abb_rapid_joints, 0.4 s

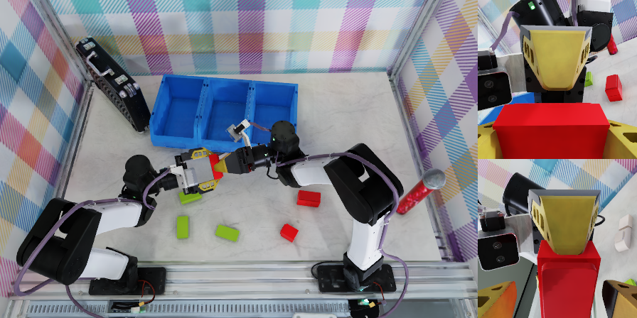R joints 34 107 49 59 -72 60, 244 55 196, -28 96 0, 49 14 -86, 63. L joints -20 79 18 62 55 29, 246 67 194, 26 -97 0, -84 -23 -49, 63. Camera -165 -12 950, 50 1 -87, -1 -100 -2
T_ROB_R: MoveAbsJ [34.3,107.0,48.8,59.2,-71.8,60.4], vmax, fine, tool0;
T_ROB_R: g_MoveTo 63.3;
T_ROB_L: MoveAbsJ [-20.4,79.2,18.0,62.0,54.5,29.0], vmax, fine, tool0;
T_ROB_L: g_MoveTo 62.6;

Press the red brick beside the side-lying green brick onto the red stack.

T_ROB_R: MoveAbsJ [34.2,106.7,49.0,56.6,-70.8,59.6], vmax, fine, tool0;
T_ROB_R: g_MoveTo 62.0;
T_ROB_L: g_MoveTo 22.0;
